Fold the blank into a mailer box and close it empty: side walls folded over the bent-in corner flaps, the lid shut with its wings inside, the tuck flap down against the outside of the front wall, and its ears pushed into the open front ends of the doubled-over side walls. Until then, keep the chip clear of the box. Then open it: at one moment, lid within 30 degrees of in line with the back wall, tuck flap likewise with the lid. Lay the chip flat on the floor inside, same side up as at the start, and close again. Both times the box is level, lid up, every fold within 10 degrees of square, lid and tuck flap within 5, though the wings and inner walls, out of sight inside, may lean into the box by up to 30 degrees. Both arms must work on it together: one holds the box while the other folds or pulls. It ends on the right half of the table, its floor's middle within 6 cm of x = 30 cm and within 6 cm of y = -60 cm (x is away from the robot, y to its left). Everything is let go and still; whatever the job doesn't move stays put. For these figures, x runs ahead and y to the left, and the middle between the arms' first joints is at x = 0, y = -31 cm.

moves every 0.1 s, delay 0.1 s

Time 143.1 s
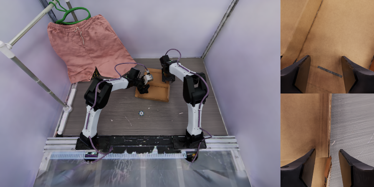C560 R557704394526589538597476490039 L514710379577561517524498403055

R500499503 L497513490494500502500
R501499503 L498513490494501502500
R501499503 L498513489494501502500
R501499503 L498513489494501502500
R501499503 L498513490494500502500
R501499503 L497513489494500502500
R500499503 L498513489494500502500
R500499503 L498513489494501502500
R501499503 L498513490494501502500
R500499503 L498514489494501502500
R500499503 L498513489494500502500
R500499503 L497513489494500502500
R500499502 L497514489494500502500
L498513489494501502500
R501490496498501500500 L498513489494501502500
R502481492497501499500 L498514489494501502500
R500469496499501500500 L498513489494501502500
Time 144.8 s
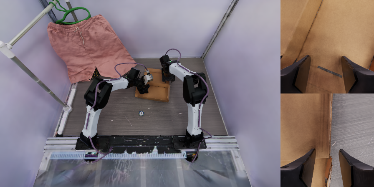C560 R556704394526589538597476491039 L514710379577561517524498403055

R499460502503502500500 L498513489494500502500
R494461497512502501500 L498513489494500502500
R491465489519503501500 L498513489494500502500
R491471477522503500500 L498514489494501502500
R492475478522504500500 L498514489494501502500
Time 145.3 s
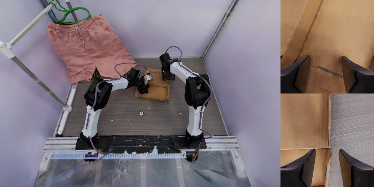C560 R554695389524586546597478490039 L514710379577561517524498403055

R496481489519505500500 L498513489494501502500
R499487494516505500500 L497513489494500502500
R502492494513505499500 L498514489494500502500
R502494491510505498500 L498514489494500502500
R502492491509504499500 L498513489494501502500
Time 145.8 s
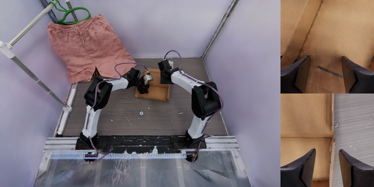C560 R551693383524578558597481486039 L514710379577561517524498403055

R502490494509504499500 L498513489494501502500
R504491493508504499500 L497513490494501502500
R505493495507504499500 L498513489494500502500
R505496494504503498500 L498513489494500502500
R506498494501502498500 L498513489494500502500
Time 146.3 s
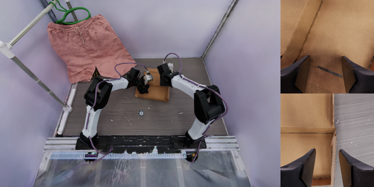C560 R550691380523575562597482485039 L514710379577561517524498403055

R506498495500502498500 L498514489494501502500
R506498496501503498500 L497514489494501502500
R506498495501503498500 L498513489494501502500
R506498495501503498500 L498513489494500502500
R506498496501503498500 L498513489494500502500
R507498496501503498500 L498513489494500502500
R506498496500502498500 L498514489494501502500
R505498497 L497513489494501502500
R503499498 L497513490494501502500
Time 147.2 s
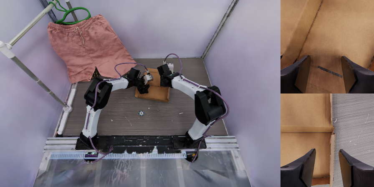C560 R550690380525574563597481483039 L514710379577561517524498403055

R502501498 L498513489494500502500
R502502498 L498513489494500502500
R501502498 L498513489494500502500
L498513489494501502500
L497514489494501502500
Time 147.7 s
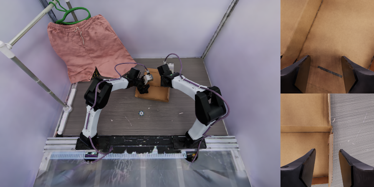C560 R551690379526574562597480483039 L514710379577561517524498403055

L498513489494501502500
L498513489494500502500
R505505509492500500484 L498513489494500502500
R509509518484501501485 L497514489494500502500
R512511529478502501489 L498513489494501502500
R514515534475502502500 L498513489494501502500
